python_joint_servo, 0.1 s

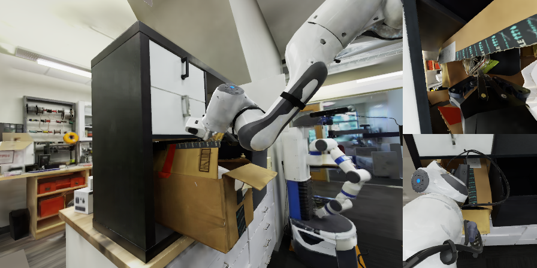R joints 30 21 -30 -110 -48 164 -28, 751 19 260, 64 -32 -70, -70 11 -70, 1. Camera 367 522 356, 57 -82 6, -82 -57 -5
arm.servo_j([0.526, 0.360, -0.522, -1.928, -0.832, 2.869, -0.491])
arm.gripper.move(0.001)

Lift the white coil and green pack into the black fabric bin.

arm.servo_j([0.696, 0.420, -0.740, -1.940, -1.191, 2.932, -0.152])
arm.gripper.move(0.041)
